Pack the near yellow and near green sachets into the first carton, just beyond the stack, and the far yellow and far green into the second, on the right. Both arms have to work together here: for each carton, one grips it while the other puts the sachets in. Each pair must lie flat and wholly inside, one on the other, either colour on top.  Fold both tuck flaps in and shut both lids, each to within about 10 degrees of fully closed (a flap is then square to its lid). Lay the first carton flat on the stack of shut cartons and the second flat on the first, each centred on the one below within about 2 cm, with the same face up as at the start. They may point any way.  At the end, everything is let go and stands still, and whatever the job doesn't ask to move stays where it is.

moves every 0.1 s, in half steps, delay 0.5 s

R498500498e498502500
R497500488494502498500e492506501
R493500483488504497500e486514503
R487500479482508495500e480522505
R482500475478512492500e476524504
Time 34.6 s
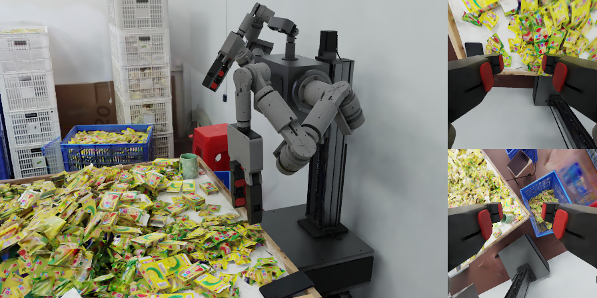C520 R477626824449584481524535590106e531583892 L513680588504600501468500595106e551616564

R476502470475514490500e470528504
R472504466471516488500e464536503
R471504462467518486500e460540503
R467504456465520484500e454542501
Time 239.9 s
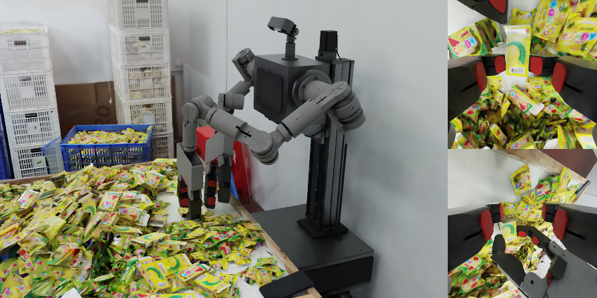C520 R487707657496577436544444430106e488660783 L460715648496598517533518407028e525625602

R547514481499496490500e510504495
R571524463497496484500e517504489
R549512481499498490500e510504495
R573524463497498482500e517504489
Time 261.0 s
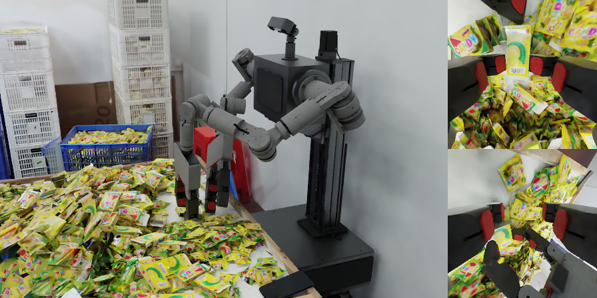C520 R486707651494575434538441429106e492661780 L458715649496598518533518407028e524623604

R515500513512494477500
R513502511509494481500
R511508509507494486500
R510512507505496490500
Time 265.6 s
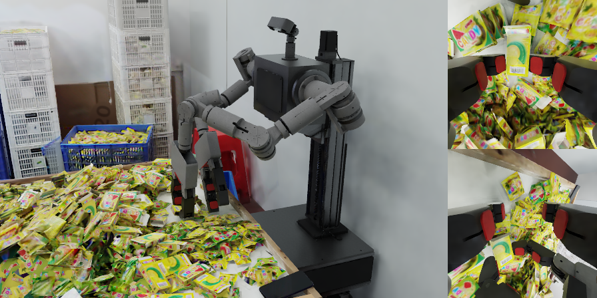C520 R489707653520578441531438428106e485652775 L453714650492598518533519407028e523622605

R502484500
R500484500
R489486487500502504500
R480486477499506508500
R481494479497506508500
R485504485497506508500
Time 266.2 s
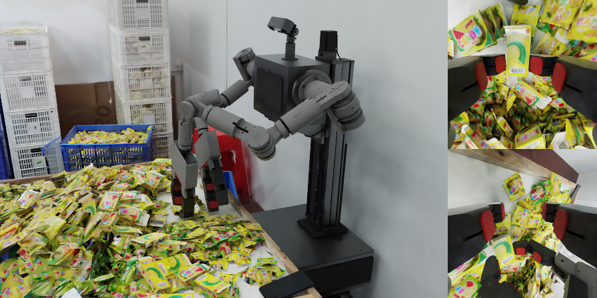C520 R488707653520579441531438427106e485652775 L453714650492598518533519407028e523622605

R492510493
R496510500
R498510502
R500510502
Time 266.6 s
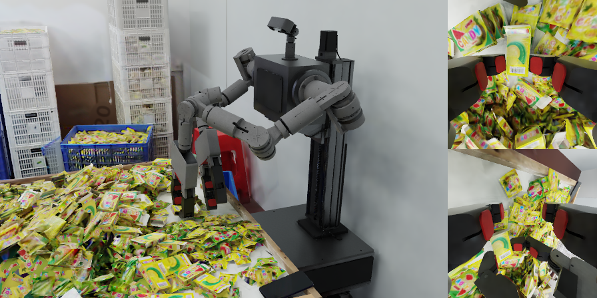C520 R486704651516579441531439427106e484650773 L453714650492598518533519407028e523622605

R500510502
R498508500
R506506504500500498500
R512502507500500496500
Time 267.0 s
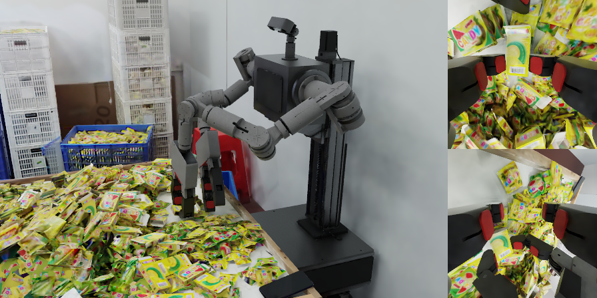C520 R485706650513579440530440426106e486651773 L453714650492598518533519407028e523622605

R514500507502502496500
R515500509
R515500511500504496500
R515502513500504494500
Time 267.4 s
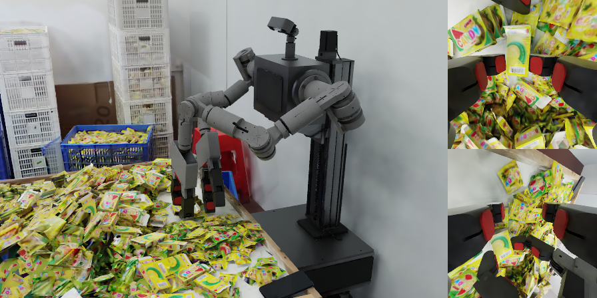C520 R485707650513579439530439427106e486652774 L453714649492598517532519407028e523622605

R515502515502504494500
R515502517502506494500
R509500509
hold
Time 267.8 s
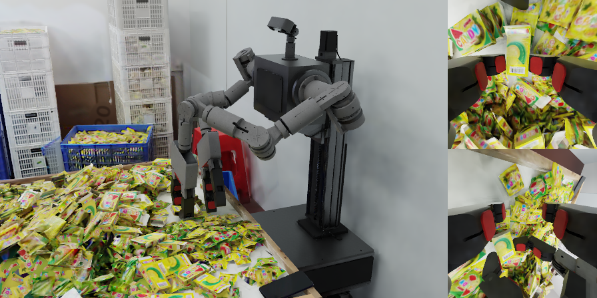C520 R487707651513579440528439426106e487654774 L453714649492598517533519407028e523622605

hold
hold
hold
R498486496502500500500
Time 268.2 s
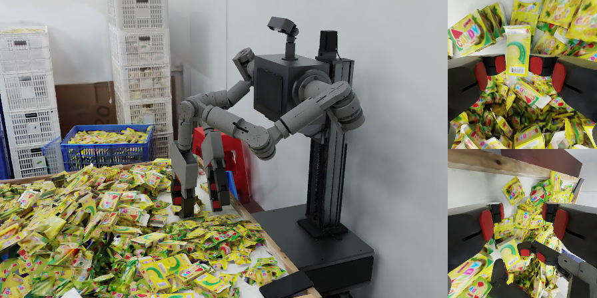C520 R491708655515579441523439424106e488656776 L453714649492598517533519407028e523622605

R499474490506500502500
R487476487504502500500
R477480484500506500500
R467484482498508498500
R457488481498510498500
R459488481498510498500
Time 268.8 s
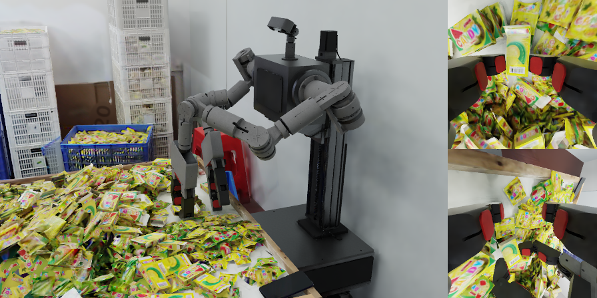C520 R491707655515581442522441423106e488655775 L453714649492598517533519407028e523622605

R459488479496510498500
R469500486498506500500
R480512495
R490514499
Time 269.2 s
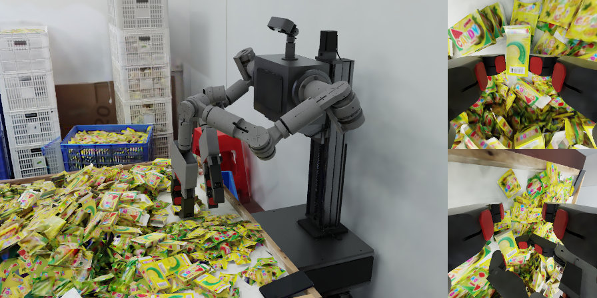C520 R485703652512581442519441421106e486650771 L453714649492598517533519407028e523622605

R496512500
R498510500
R500510502
R500510502
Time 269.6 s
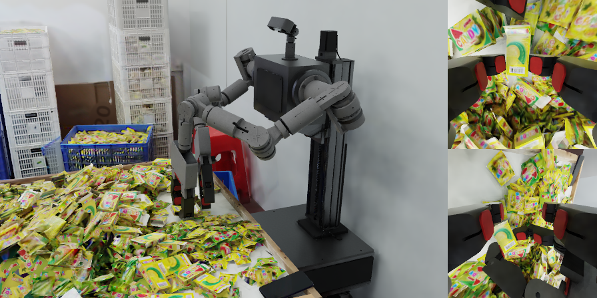C520 R478702648510580440513439422106e485648770 L453714649492598517532519407028e523622605

R498510500
R504506502
R512504505
R514504505
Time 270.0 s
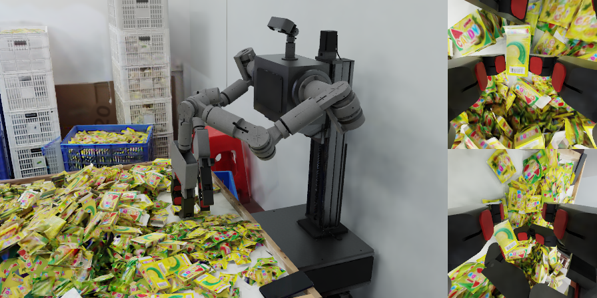C520 R477704648510579440513439422106e485649770 L453714649492598517532519407028e523622605

R514502503
R514502505
R514502505
R514504505
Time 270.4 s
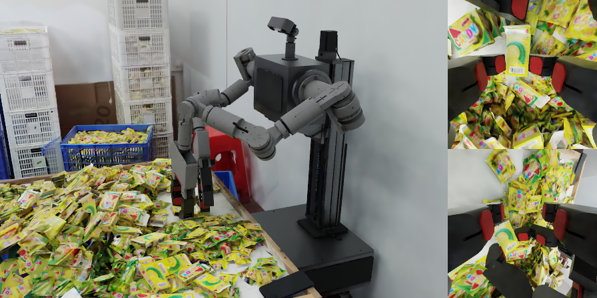C520 R478705647510579439514438422106e486650771 L453714648492598517533518407028e523622604

R514504507
R516504507
R514504507
R508502505e493504510
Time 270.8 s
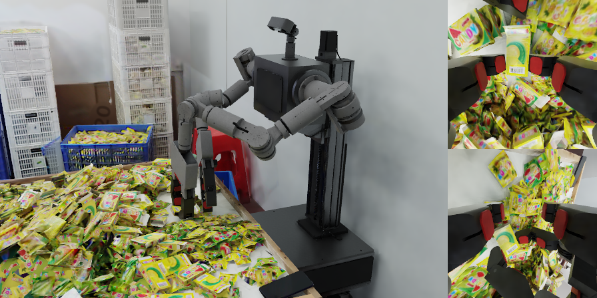C520 R481705648510579439514439422106e487651772 L453714648492598517533518407028e523622604

Re491500509
hold
hold
hold
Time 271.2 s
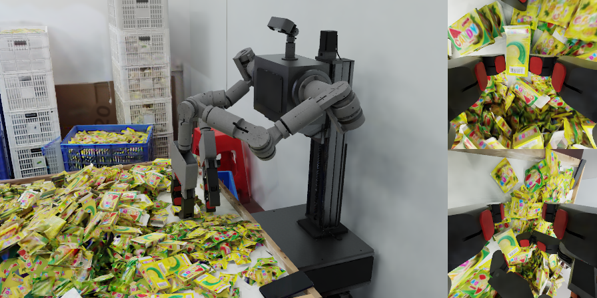C520 R484706649510579439514439422106e488653772 L453714648492598517533518407028e523622604

hold
hold
R500486500
R500474500
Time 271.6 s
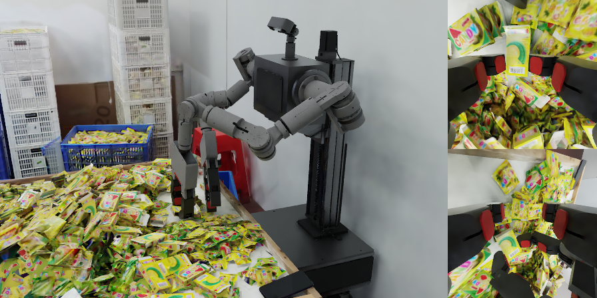C520 R484706650509579439514439422106e487653773 L453714648492598517533518407028e523622604

R486480493498500498500
R469490484
R471498486
R481502489
R490506493
R496506498
R500506500
